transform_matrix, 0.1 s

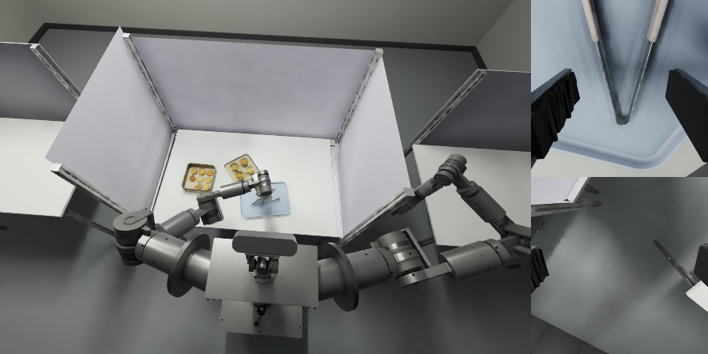R 291 -608 371, 1 0 -100, 64 -77 1, 96. L 410 54 59, -3 5 -100, -85 -53 0, 56. Camera -146 -4 1428, 46 2 -89, 7 -100 1
right matrix: 0.767 0.642 0.014 0.291 0.642 -0.767 -0.003 -0.608 0.009 0.012 -1.000 0.371; gripper: 0.096
left matrix: 0.526 -0.850 -0.029 0.410 -0.849 -0.526 0.046 0.054 -0.055 0.000 -0.999 0.059; gripper: 0.056

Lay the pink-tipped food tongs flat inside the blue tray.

left matrix: 0.526 -0.850 -0.026 0.412 -0.849 -0.527 0.041 0.051 -0.049 0.000 -0.999 0.099; gripper: 0.057
